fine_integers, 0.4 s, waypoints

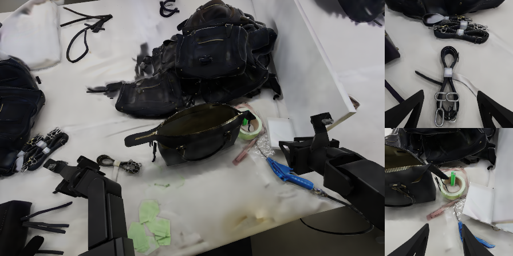R 421 -231 248, 72 20 -67, 27 -96 0, 43. L 362 444 89, 30 77 -57, 94 -35 1, 71. Base. Camera 218 26 675, 49 2 -87, 3 -100 -1
42089,-23086,24761,-27457,-3678,-12237,4338,36167,44430,8906,-19662,-13721,-10427,7064,0,0,0

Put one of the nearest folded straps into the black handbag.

42109,-23077,24775,-27443,-3664,-12257,4354,35385,45646,1621,-19804,-13403,-10151,7218,-1,0,7
